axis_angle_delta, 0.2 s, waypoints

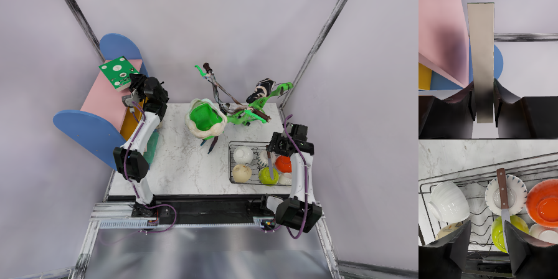R 267 -342 193, 59 9 -81, -18 -95 -24, 50. L 507 348 457, 40 92 5, -6 -2 100, 21. Camera -137 -7 960, 52 0 -85, -1 -100 0

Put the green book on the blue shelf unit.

right position: -1.3 -0.8 -1.4; rotation: -0.59 0.70 0.40 9.6; gripper: 5.0
left position: 0.6 -0.1 -1.1; rotation: 0.27 0.95 -0.16 3.2; gripper: 0.0
